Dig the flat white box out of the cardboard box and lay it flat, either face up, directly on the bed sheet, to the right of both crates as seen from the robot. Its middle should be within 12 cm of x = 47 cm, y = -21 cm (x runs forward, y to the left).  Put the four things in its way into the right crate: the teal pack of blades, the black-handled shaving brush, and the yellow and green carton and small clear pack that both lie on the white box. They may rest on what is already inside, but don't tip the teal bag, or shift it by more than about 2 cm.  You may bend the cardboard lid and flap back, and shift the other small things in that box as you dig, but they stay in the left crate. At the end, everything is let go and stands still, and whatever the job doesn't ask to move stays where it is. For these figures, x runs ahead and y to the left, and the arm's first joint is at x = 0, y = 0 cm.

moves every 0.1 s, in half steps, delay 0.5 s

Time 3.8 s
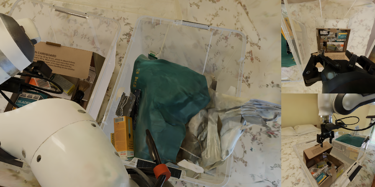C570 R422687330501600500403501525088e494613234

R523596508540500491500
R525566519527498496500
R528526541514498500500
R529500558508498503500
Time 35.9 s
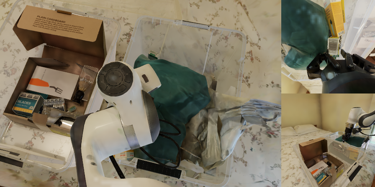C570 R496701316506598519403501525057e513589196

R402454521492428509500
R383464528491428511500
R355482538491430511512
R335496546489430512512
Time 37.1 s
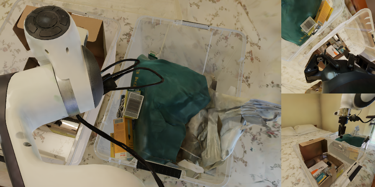C570 R449678317486599503422491439078e509593208

R372640551494462508500
R385652546494466508500
R399654543496470507500
R409652543497472508500
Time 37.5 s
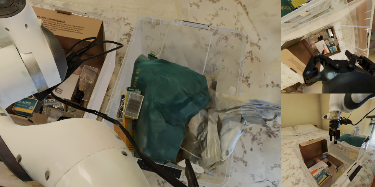C570 R426686322483598494444486418088e503604226

R418634539498476506500
R427620538501480506500
R442594533502484504500
R452574528502486504500
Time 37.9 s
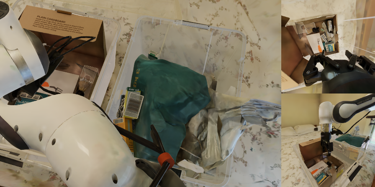C570 R410706325483598487460481410088e495620240

R467548524503490502500
R478530522503494502500
R487518520
R490514515
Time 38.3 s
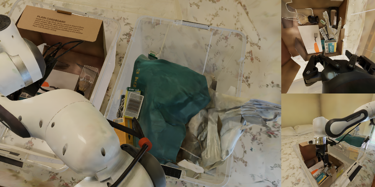C570 R401724327482597483470479407088e488635247

R491514513
R491516511
R490516508
R494514506
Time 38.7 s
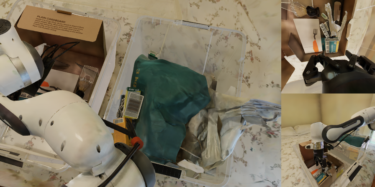C570 R398728329482597483472478406088e485642249

R497506505
hold
R502496501
R503496499
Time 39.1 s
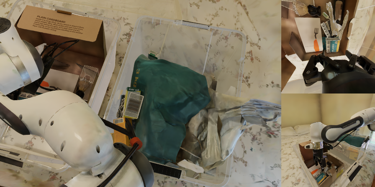C570 R397729330482597483473479406088e484643249

R502498497
R502498497
R502498497
R502498497
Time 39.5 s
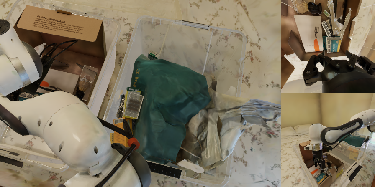C570 R396730331482597484474479406088e483645249

R502498497
R502498497
R502498497
R502498497
R502498497
R502498497
R502498497
R502498497
R502498497
R502500497
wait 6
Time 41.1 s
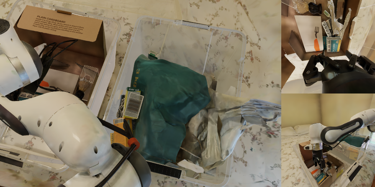C570 R396730331482597484474480406088e483645249

hold
R497528491500506500500
R496556481500510500500
R496558481500510500500
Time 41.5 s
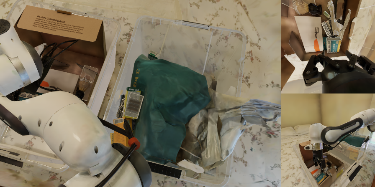C570 R397730330482597484474479406088e484645249

R492564483500508500500
R491560489502506501500
R488558497502506501500
R487550501
R487544506
R484540509
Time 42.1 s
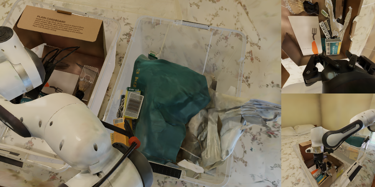C570 R396737327482597483471478407088e484644250

R484534509
R484530509
R482526505
R482524502
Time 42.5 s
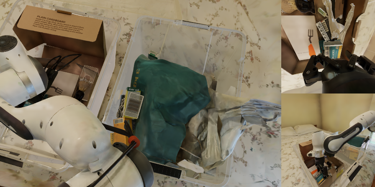C570 R396744325482597482471478407088e484645250

R481524499
R481526497
R481530497
R483536496
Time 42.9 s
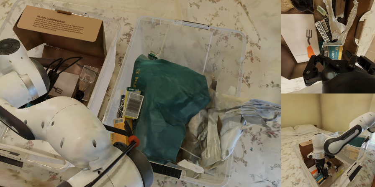C570 R396747325482597482470477407088e484647250

R483534496
R483534496
R483534496
R483534496
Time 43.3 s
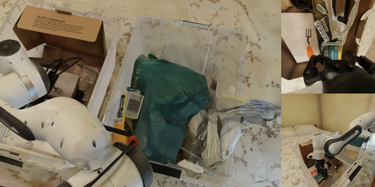C570 R395747325481597483470478407088e484647250

R483534496
R483534496
R483534496
R483534496
R490500508
R497468519
R497468519
R498472518
R497482512
R497494508
R497500508
R496502507
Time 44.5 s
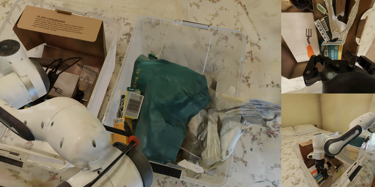C570 R395745326481597484470478407088e484646250

R496502507
R494502508
R493504507
R492506504
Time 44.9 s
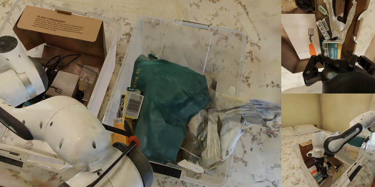C570 R395743326481597484470479407088e484645250

R493506503
R494506501
hold
hold
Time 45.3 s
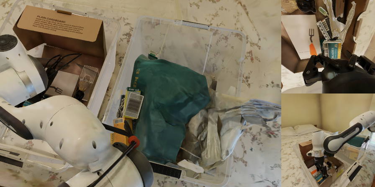C570 R396742327482597484469479407088e484646250

hold
hold
hold
hold
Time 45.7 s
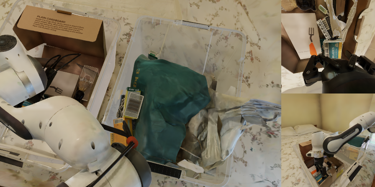C570 R395743327481597484469479407088e483647250

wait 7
R503506499500496500500
R502512501498492499500
R501520503496490499500
R498528506496486499500
R493532510499490502500
R491532511501492503500
R492526512501494503500
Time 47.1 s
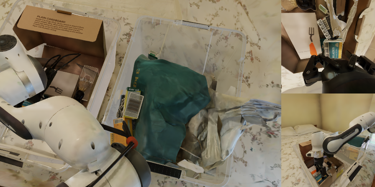C570 R395743327482597483469478407088e483648250

R493522510
R493522510
R493522507
R493520507
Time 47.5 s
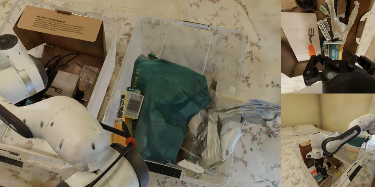C570 R396746326483597480473476407088e482651250

R493520507
R494516508
R494512508
R495508511
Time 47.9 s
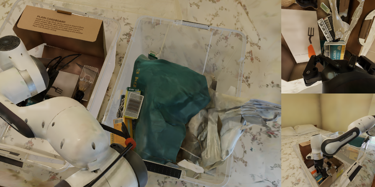C570 R395749326483596480473475407088e481654251

R495506511
R495506511
R496506509
R496506509
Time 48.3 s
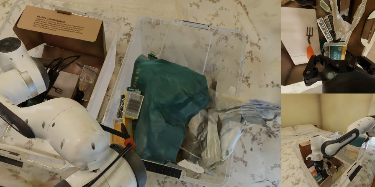C570 R395751326483596479473475407088e481655251

R497506508
R498504506
hold
hold
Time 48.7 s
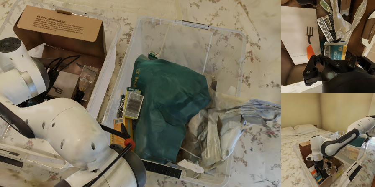C570 R395751326483596479474475407088e480656251

hold
hold
R500498500501500498460
R500498500501500498460
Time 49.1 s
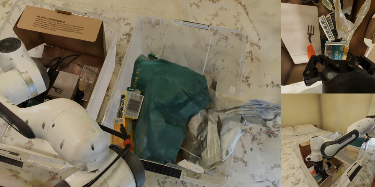C570 R394752327483596480475476406088e480657251

R501500498500500500460
R501500498500502500460
R501500498500502500460
R501500498500502500460
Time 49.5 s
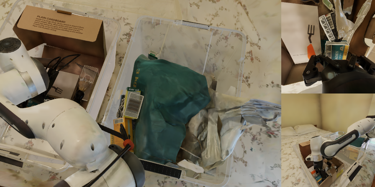C570 R394752327483597480475476406084e480657251

hold
hold
hold
hold
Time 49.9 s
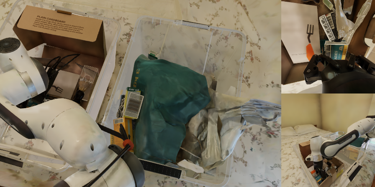C570 R394752328483597481475477406081e480657251

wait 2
R502498497
R502498497
R502498497
R502498497
R502498497
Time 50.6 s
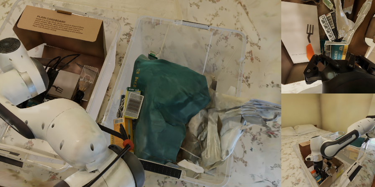C570 R394752328483597481475477406081e480657251

R502498497
R502498497
hold
hold
hold
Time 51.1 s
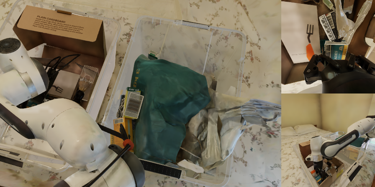C570 R394752328483597481475477406081e480657251

hold
R501474498
R504448498
R515410496
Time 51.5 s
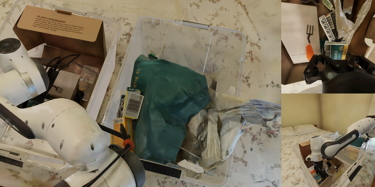C570 R394752328483597481475477406081e480656251

R524378492498500499490
R542350485496498495490
R553332478496498492490
R561326473496498492490
R563326470497498491490
R564330468497498491490
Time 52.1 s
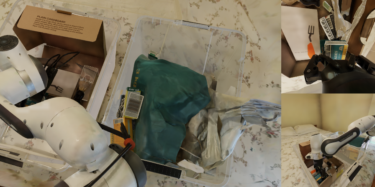C570 R396743329483597482474478406081e482650250

R562334469497498491490
R568340473496498492490
R573344477497496493490
R594360486498496489490
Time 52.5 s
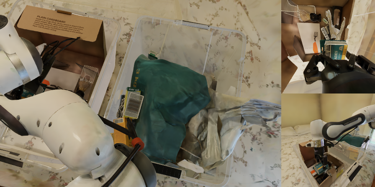C570 R404718328487598482473479406081e487636247

R610372494497494486490
R633400507498492474490
R650424521497490464490
R656456532498490460490
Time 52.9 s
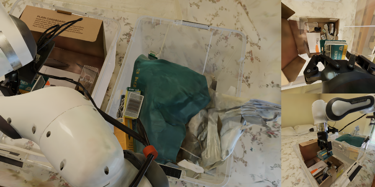C570 R415693325494598482472481406081e492623242

R656478540499488461490
R657492542499488461490
R660494542499488461490
R662494538498490460490
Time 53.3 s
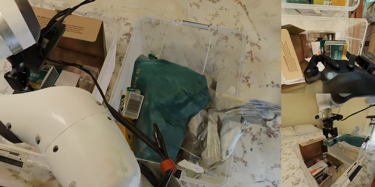C570 R436676324507598480470483406081e496616238

R664494535498490460490
R653512535498490460490
R640526531498488460490
R605556529498488467490
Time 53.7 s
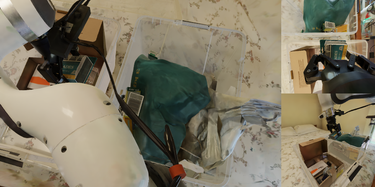C570 R462675329529594481470490405081e498616239

R575580531498488474490
R544600534499490483490
R524612536500490486490
R511614538502492487490
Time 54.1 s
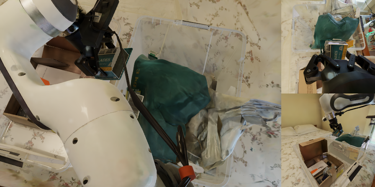C570 R488676334549585480470495405081e500617240

R503610538503494488490
R498590535504494491490
R494570534504494491490
R490540529504494493490
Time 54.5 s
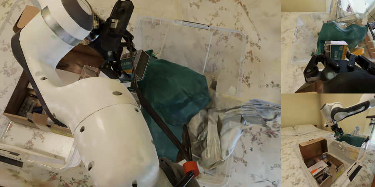C570 R500689337559578480472497404081e501618242

R485518526505496496490
R482504524506496499490
R482500524504496501490
R482500524504496501490
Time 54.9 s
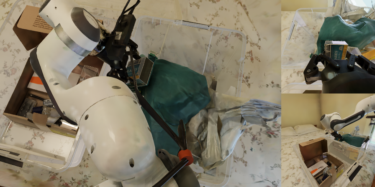C570 R503704339564575480473497404081e501623245

R482500524
R484500521
R488502518
R488504514
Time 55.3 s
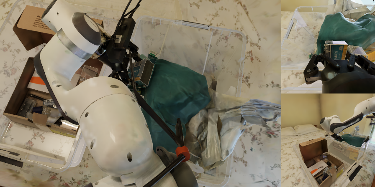C570 R503707339565574480473498404081e501625246

R489506509
R488504507
R488504504
R486504503
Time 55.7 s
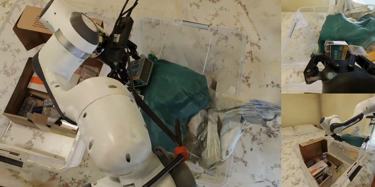C570 R502706341566574483475500403081e500625246

R487502501
R487502501
R487502501499500502514
R486502500499500502508
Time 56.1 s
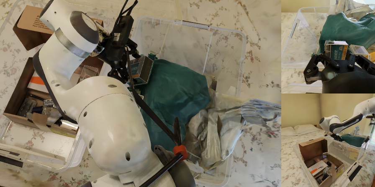C570 R502706342566573483475500403081e500626247

R486502500501498503508
R488502499
R501502496
R508502496
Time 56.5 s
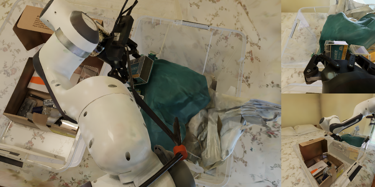C570 R502706342566573483475500403081e500626247

R511502495
R509502497
R508502496
R505502496
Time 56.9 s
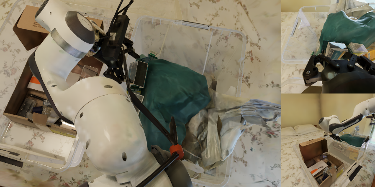C570 R499706343566574484476501403088e499627247

R503502495
R501500496
R499500494
R499500494
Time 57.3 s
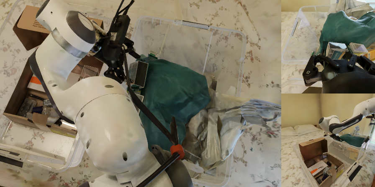C570 R500706343565574484475501403088e499627247

R501500496
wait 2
R501496498
R501496498
R501496498
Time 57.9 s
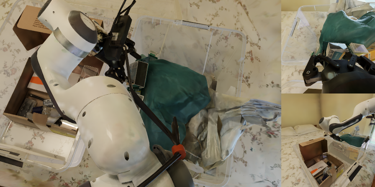C570 R500707342565574483475500403088e499627247

R501496498
R501496498
hold
hold
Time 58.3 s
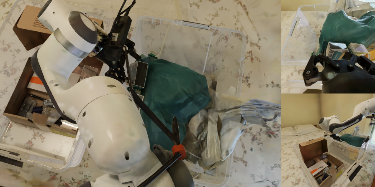C570 R500707342565574483475500403088e499627247

hold
hold
R484482506
R467462509
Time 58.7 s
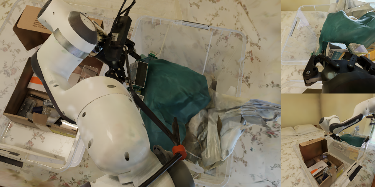C570 R500707342565574484475500403088e499626247

R451440506504510508500
R441424499509518516500
R443426484517532528500
R453434473523544537500
R464442464527550542500
R475448459529552546500
R475454454530552544500
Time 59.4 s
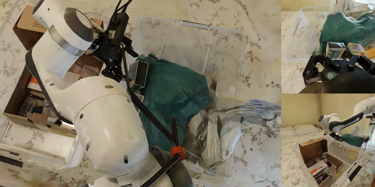C570 R496701342562577484474501403088e500624245

R474458449530552544500
R466464451530552544500
R460468452530552544500
R450474459528556533494
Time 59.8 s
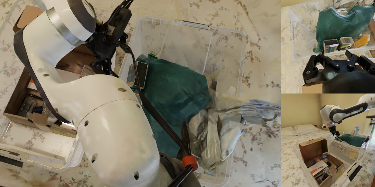C570 R489691340541590484453505412088e504616240

R440476464526560522494
R413482478520564506484
R389488493518568495488
R371502513515572488480
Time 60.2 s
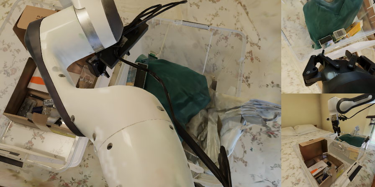C570 R484684336513599492432503427088e511604228

R364512531514572486489
R369534545514572483479
R381556553511574483488
R399596550508566484488
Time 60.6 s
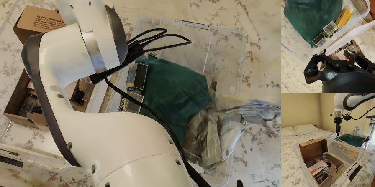C570 R474679331505600501412505452070e511598220

R410628548506558487500
R433656539503548488500
R449670533505542489500
R461672529507536490500
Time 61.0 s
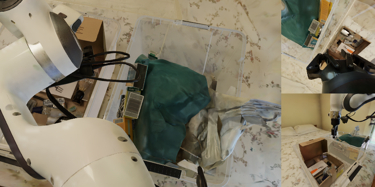C570 R454682332514599507402514486048e504602223

R469668525507532490500
R474648521507526493500
R475630519507522493500
R479600520507518493500
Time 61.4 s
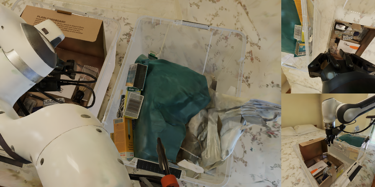C570 R443702333520598504403520511046e496611233

R482576519507514493500
R486546522506510494500
R487524523506506494500
R489512524505504496500
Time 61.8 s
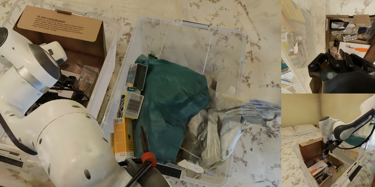C570 R440726333523597503406522524046e491620239

R492506523503504495500
R493508522503504495500
R492510519503504495500
R492510516503502495500
